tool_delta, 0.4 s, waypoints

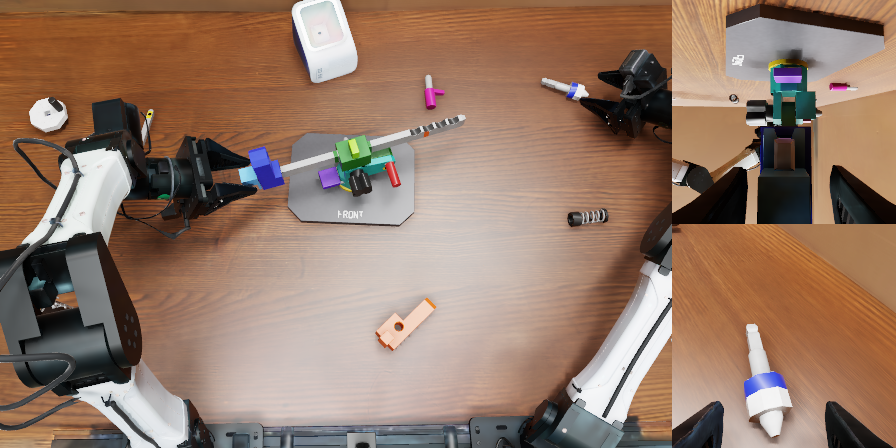R 447 853 522, -66 46 59, 58 -19 79, 51. L -134 774 328, 85 48 22, -24 -1 97, 42. Camera 896, 0 95 31, 100 0 0

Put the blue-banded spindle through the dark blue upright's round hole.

R485495526501498504501 L500500500500500500499
